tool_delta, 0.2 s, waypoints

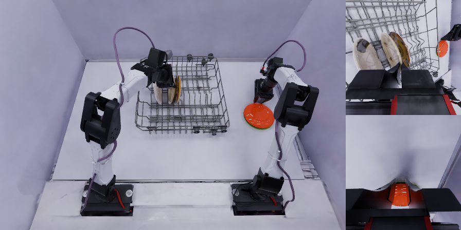R 462 843 581, 3 98 21, 99 0 -16, 30. L 6 713 578, 47 71 51, 88 -42 -23, 5. Camera 858, 1 86 50, 100 -1 0

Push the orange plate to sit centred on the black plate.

R497503490501502500500 L498497505502500500495
